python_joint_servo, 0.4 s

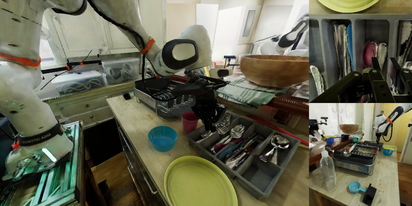R joints -5 26 -25 -111 -14 144 -17, 564 -352 93, -1 -36 -93, -2 93 -36, 20. Camera 232 -554 370, 42 80 -44, 87 -49 -6
arm.servo_j([-0.080, 0.448, -0.429, -1.939, -0.246, 2.518, -0.288])
arm.gripper.move(0.020)

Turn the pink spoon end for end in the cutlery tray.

arm.servo_j([-0.085, 0.463, -0.431, -1.919, -0.258, 2.529, -0.281])
